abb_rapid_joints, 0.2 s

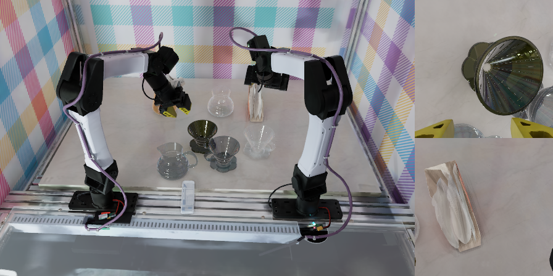R joints 24 90 73 -33 26 28, 413 -205 199, 70 -18 -69, -25 -97 1, 93. L joints -29 88 72 -52 16 -25, 283 95 150, 15 -41 -90, -15 -91 39, 42. Camera -695 -44 843, 77 4 -63, 5 -100 0
T_ROB_R: MoveAbsJ [24.0,90.0,73.3,-32.9,26.4,28.3], vmax, fine, tool0;
T_ROB_R: g_MoveTo 92.6;
T_ROB_L: MoveAbsJ [-29.2,88.4,71.5,-52.2,16.5,-24.9], vmax, fine, tool0;
T_ROB_L: g_MoveTo 41.7;

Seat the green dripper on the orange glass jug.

T_ROB_L: MoveAbsJ [-30.0,92.7,69.0,-44.6,16.3,-25.8], vmax, fine, tool0;
